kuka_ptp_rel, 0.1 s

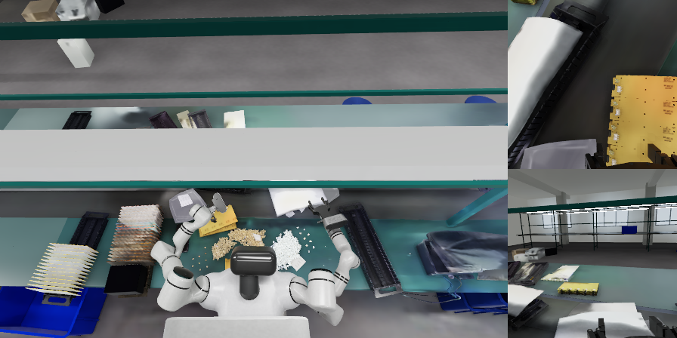R joints -9 122 -57 -105 -103 -59 119, 428 -315 212, 93 27 -25, 28 -96 0, 64. L joints -35 -100 100 98 151 96 -154, 416 228 91, 39 3 -92, -81 -45 -36, 64. Camera -126 -41 1346, 55 3 -83, 2 -100 -3

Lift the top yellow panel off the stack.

L: PTP_REL {A1 -1.08, A2 -0.35, A3 0.64, A4 -0.82, A5 0.22, A6 0.46, A7 -0.01}
